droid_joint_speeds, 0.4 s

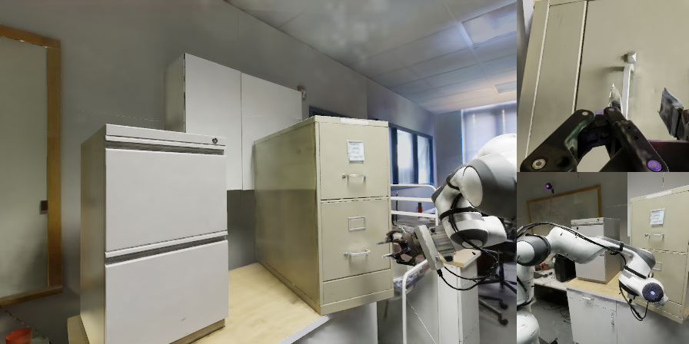R joints -13 9 -43 -116 87 114 -22, 539 -408 256, 91 23 -34, 35 -2 93, 43. Camera 39 519 536, 81 -58 2, -58 -81 -2

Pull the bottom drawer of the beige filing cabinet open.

[0.00, 0.05, 0.01, 0.02, 0.15, 0.03, 0.01, 0.50]
